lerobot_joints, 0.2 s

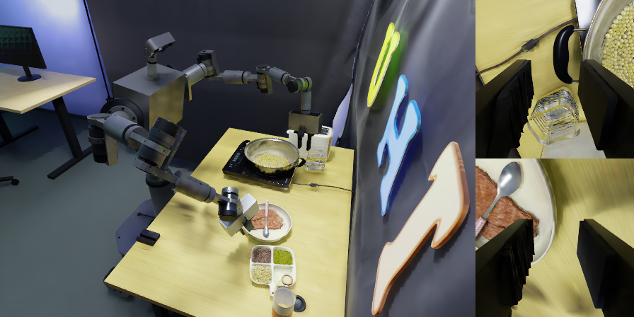R joints 14 43 -37 -74 145 35 45, 470 -274 87, 4 40 -91, -49 -79 -37, 33. L joints -21 74 -1 -33 -101 83 64, 608 179 222, 11 -8 -99, -96 24 -12, 34. Camera 705 -1009 939, -28 78 -56, 94 34 0
{"right_j1.pos": 13.5, "right_j2.pos": 43.1, "right_j3.pos": -36.8, "right_j4.pos": -73.9, "right_j5.pos": 144.7, "right_j6.pos": 34.8, "right_j7.pos": 44.8, "right_grip.pos": 46, "left_j1.pos": -20.9, "left_j2.pos": 74.1, "left_j3.pos": -0.6, "left_j4.pos": -32.6, "left_j5.pos": -101.3, "left_j6.pos": 83.4, "left_j7.pos": 63.7, "left_grip.pos": 47}

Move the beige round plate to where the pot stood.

{"right_j1.pos": 13.5, "right_j2.pos": 43.1, "right_j3.pos": -36.8, "right_j4.pos": -73.9, "right_j5.pos": 144.7, "right_j6.pos": 34.8, "right_j7.pos": 44.8, "right_grip.pos": 43, "left_j1.pos": -20.9, "left_j2.pos": 74.1, "left_j3.pos": -0.6, "left_j4.pos": -32.6, "left_j5.pos": -101.3, "left_j6.pos": 83.4, "left_j7.pos": 63.7, "left_grip.pos": 45}
